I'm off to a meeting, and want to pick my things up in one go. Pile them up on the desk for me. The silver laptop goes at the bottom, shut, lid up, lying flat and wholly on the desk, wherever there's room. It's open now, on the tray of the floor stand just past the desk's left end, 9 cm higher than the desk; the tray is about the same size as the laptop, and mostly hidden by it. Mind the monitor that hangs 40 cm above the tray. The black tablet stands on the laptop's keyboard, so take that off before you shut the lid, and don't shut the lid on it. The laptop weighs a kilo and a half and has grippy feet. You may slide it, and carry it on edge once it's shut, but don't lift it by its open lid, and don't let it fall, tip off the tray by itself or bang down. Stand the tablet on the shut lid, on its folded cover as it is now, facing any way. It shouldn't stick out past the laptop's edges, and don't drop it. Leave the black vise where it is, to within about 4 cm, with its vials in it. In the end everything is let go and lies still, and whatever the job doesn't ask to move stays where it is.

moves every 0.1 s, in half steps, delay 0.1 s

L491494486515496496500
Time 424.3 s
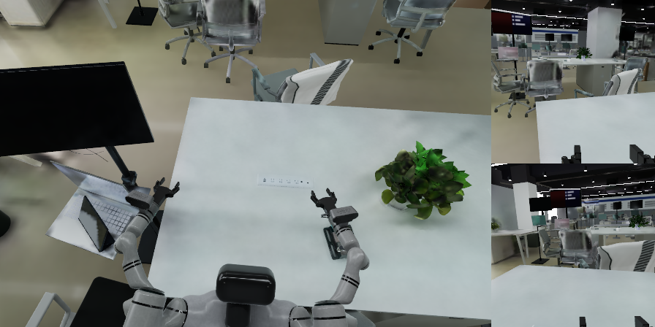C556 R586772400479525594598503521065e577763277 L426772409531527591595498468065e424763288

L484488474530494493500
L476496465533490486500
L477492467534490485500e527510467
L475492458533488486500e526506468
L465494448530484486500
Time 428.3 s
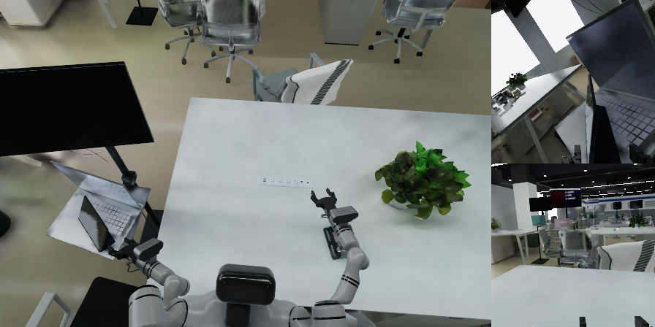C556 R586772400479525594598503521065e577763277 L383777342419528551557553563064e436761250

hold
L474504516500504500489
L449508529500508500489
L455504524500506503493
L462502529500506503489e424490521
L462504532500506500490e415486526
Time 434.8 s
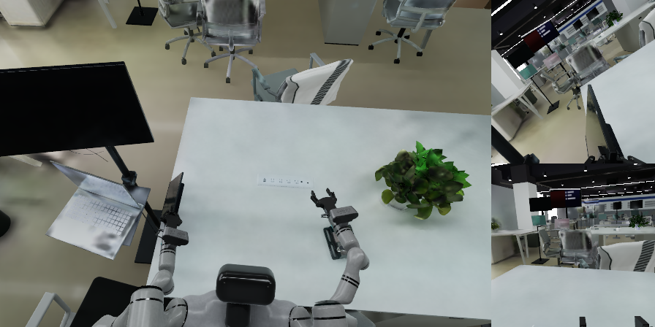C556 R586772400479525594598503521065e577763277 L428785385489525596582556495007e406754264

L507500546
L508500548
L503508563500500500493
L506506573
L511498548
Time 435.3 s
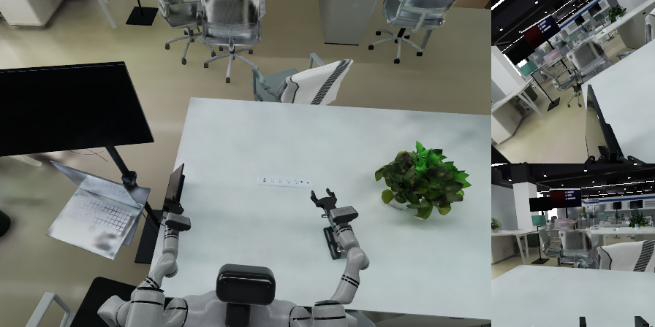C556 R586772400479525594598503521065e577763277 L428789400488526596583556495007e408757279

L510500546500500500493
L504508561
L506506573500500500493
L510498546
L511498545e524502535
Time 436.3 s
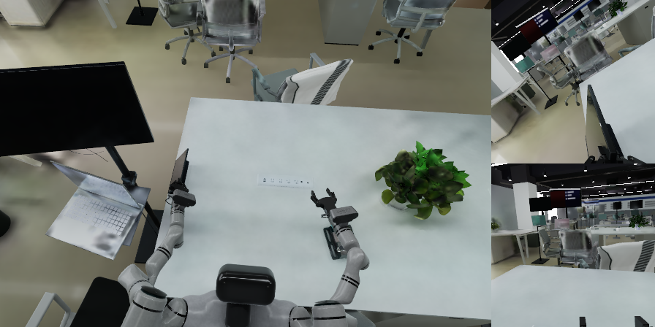C556 R586772400479525594598503521065e577763277 L429796426487529595583555495007e418756302

L507518528
L511510522
L509508514
L505508506
L505508503
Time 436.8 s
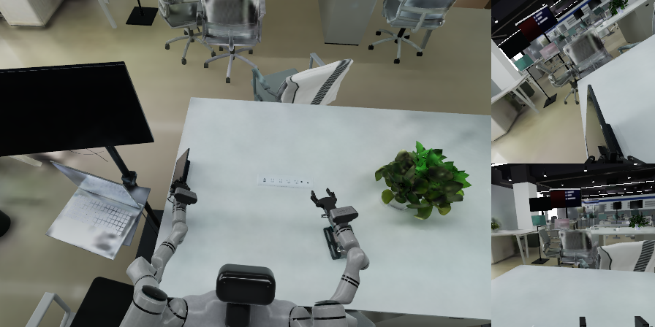C556 R586772400479525594598503521065e577763277 L429802431487529595584555495007e423755308

L505508503
L505506503
L504506505
L503504503
L503504500
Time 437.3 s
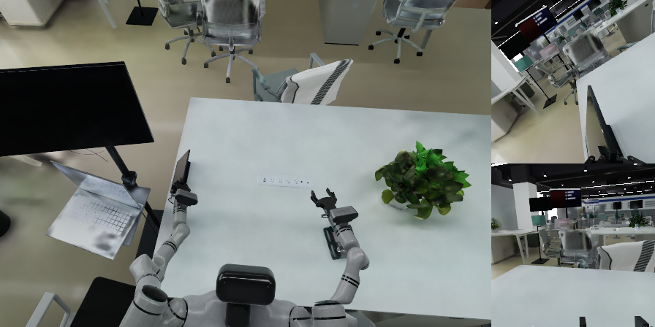C556 R586772400479525594598503521065e577763277 L429805431487528595583555495007e425755309

hold
hold
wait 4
L502502499499500498527
L502502499499500498527
L500500500499500498520
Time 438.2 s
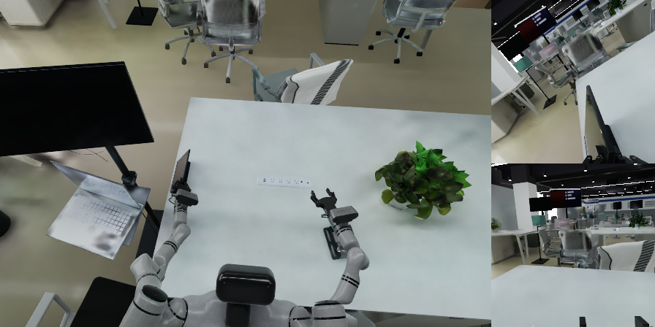C556 R586772400479525594598503521065e577763277 L430805431488528595583556494021e426755310

L496498501
hold
L496498501
hold
L495488473500498500510
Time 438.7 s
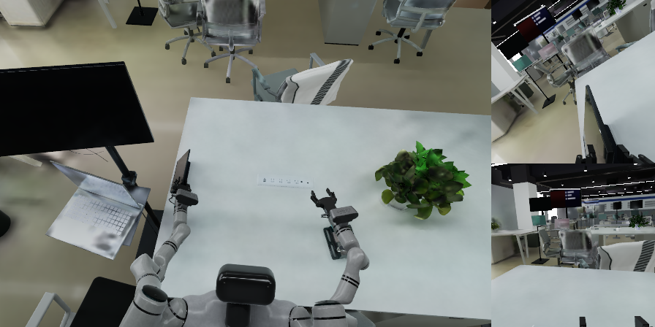C556 R586772400479525594598503521065e577763277 L430805431488529595583555494032e425755308

L494476445500498500510
L484482430501496494506
L483494452
L476492455501488492505
L472478448503480485505
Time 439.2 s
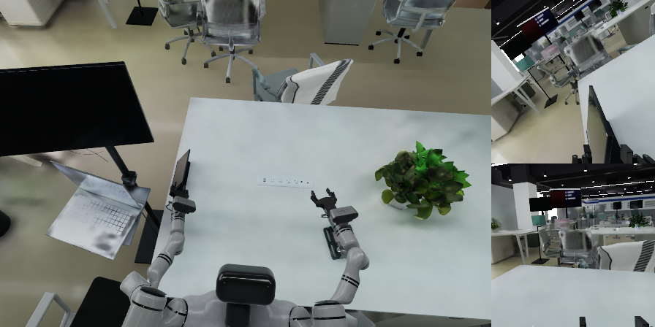C556 R586772400479525594598503521065e577763277 L428800420486528595584554497043e420759296

L478488451501482486500
L470490455502478483500
L466484453505474478500e501506470
L462482451505470475500e501504473
L459482451503470479500
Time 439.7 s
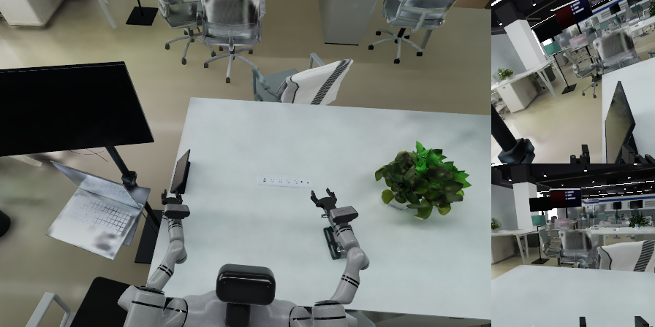C556 R586772400479525594598503521065e577763277 L420794407471528592591539517046e420762286

L462482451504470476505
L462484451505470475505
L462482451505470475505e500502487
L463482450504470476500e493498495
L462480451505472478500
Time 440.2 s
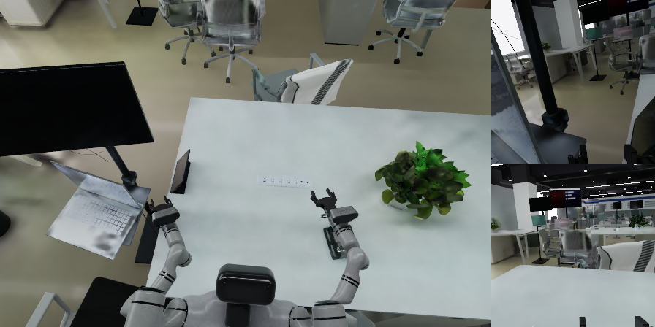C556 R586772400479525594598503521065e577763277 L409788395453532582588517544052e423763281

L463480453506472476500
L462484451505470478500e500500503
L465482451504470476500e490496513
L466476456505472478505
L463476455506472476505
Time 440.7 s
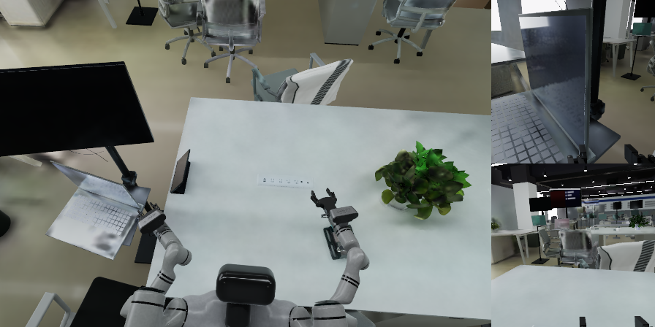C556 R586772400479525594598503521065e577763277 L399783382440539569575497567053e423763281

L467480454506472476500e491496518
L467480454506472476500e483492527
L464474457505474478500
L463474458506472476500
L463470465507474474505
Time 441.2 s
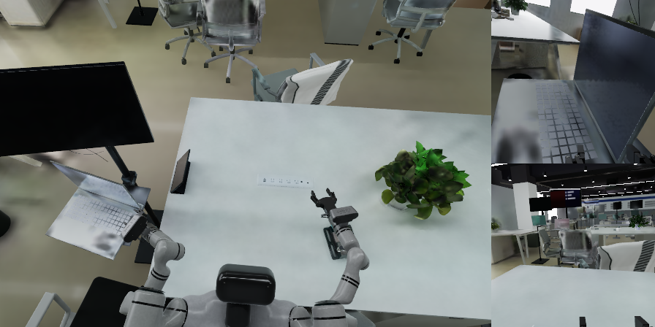C556 R586772400479525594598503521065e577763277 L388777369432550554551478583057e421762286

L463466471508476472505e470480546
L455452483510480471500e457470554
L447442492510486471500
L447428518516494469500
L444420539517502470500
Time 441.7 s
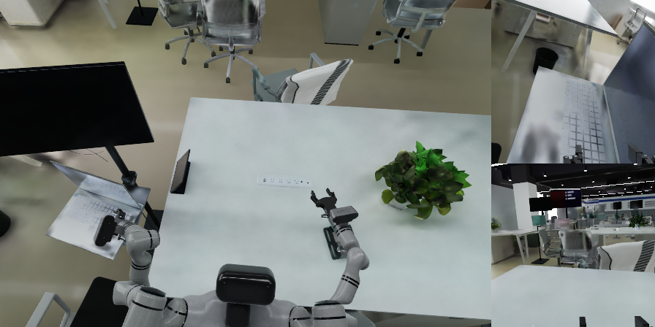C556 R586772400479525594598503521065e577763277 L375766363439564546525461589061e414756297

L448414559518512475500
L454416570518518477500
L454416572519520479500
L454414572520520481500
L454414572519518482500
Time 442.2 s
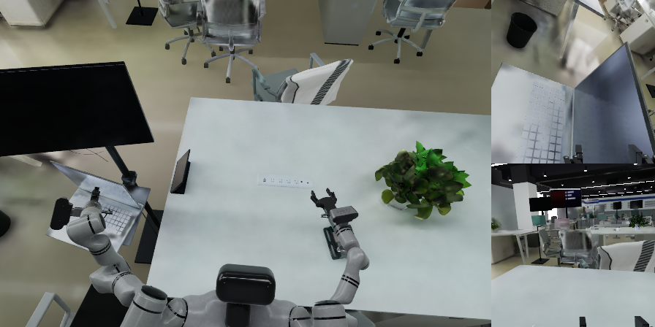C556 R586772400479525594598503521065e577763277 L361747378462569562524443579061e400739308

L454412572517518480500
L472442541512512490500
L492472512507504499500
L504500502
hold
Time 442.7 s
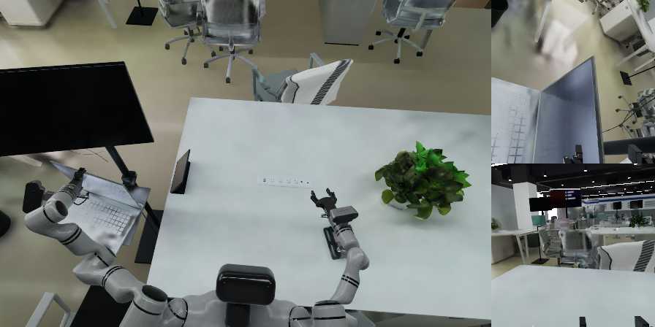C556 R586772400479525594598503521065e577763277 L354734388475565571525433570061e394725312

hold
L495522522
L486542543
L493532529
L493528532
L486538546
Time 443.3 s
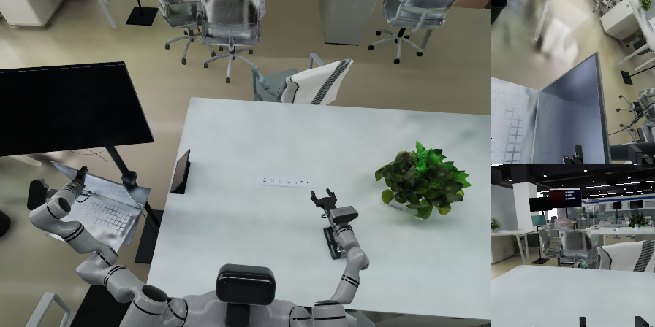C556 R586772400479525594598503521065e577763277 L352740394475565572525433570061e395727312

L494530531
L488522505501498502492
L476530494503496503493
L475536464503494503484
L477526441507494505488
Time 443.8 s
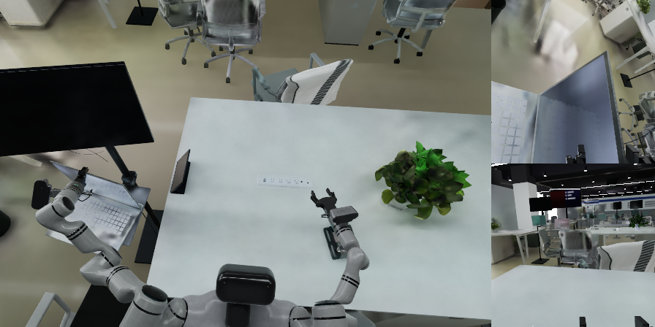C556 R586772400479525594598503521065e577763277 L348747398473563572525432569053e397731311

L477526438503494503493
L478538435503494500488
L479542434506494501488
L481546440504494499493
L484548443506494498488
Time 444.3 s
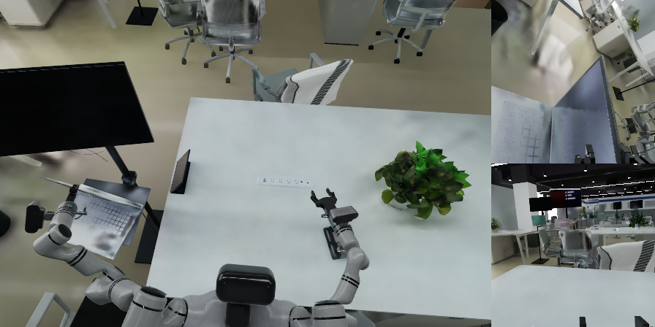C556 R586772400479525594598503521065e577763277 L342751383467556576525427564035e399743300

L483550442510494499489
L484550446507494499493
L487554451511496494495
L486554452519498492500
L486554452518498490500
